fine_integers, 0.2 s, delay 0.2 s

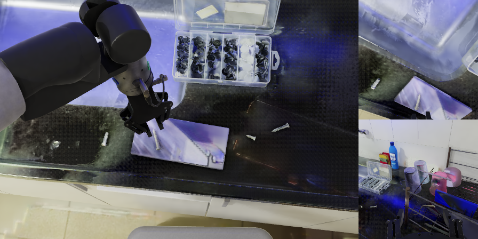R 258 -439 240, 90 33 -27, 34 -94 -1, 70. L 365 89 63, -28 -14 -95, 47 -88 -1, 17. Camera 157 9 861, 27 4 -96, 2 -100 -4
25828,-43928,24041,-23064,-3975,-17466,7040,36499,8937,6283,29492,7358,-4729,1663

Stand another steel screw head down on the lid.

25828,-43928,24041,-23064,-3975,-17466,7040,36414,9318,5856,29505,6796,-4934,1716
